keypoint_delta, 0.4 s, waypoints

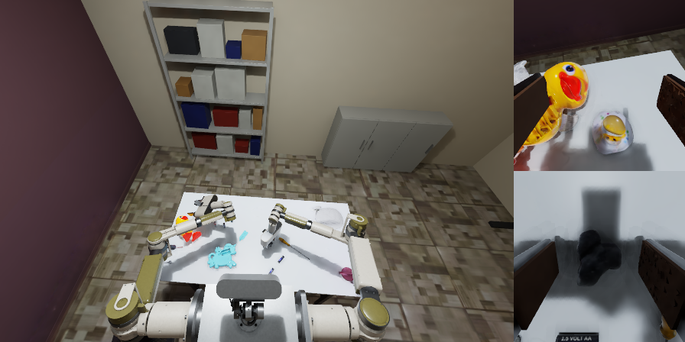R 110 1286 513, 0 100 0, 69 -1 73, 58. L -364 1167 676, -78 58 24, 30 0 96, 80. Camera 1317, 2 76 65, 100 -2 0

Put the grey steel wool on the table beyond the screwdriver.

R500513499497500496503500502 L501498501499499498501500507
